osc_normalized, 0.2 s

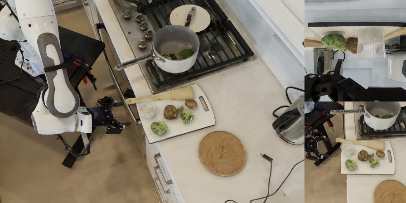R 589 -174 84, 65 65 -40, -69 72 4, 87. Camera 899 -623 1083, -21 47 -86, 91 41 0

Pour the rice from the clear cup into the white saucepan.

[0.020, 0.016, -0.018, 0.022, -0.040, 0.017, -1.00]
